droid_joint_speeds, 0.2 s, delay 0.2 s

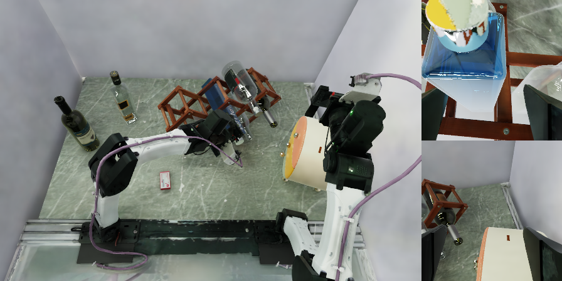R joints -13 49 77 -35 0 0, 262 -365 422, 97 -22 -11, -22 -98 -1, 87. L joints -54 110 81 -12 -7 100, 365 -96 147, 54 -54 -65, -27 62 -74, 87. Camera -191 -10 947, 52 -4 -85, 0 -100 4

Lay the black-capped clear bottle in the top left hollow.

[0.00, 0.00, 0.00, 0.00, 0.00, 0.00, 0.00, 0.10, -0.55, -0.16, -0.29, 0.01, -0.63, 0.00]
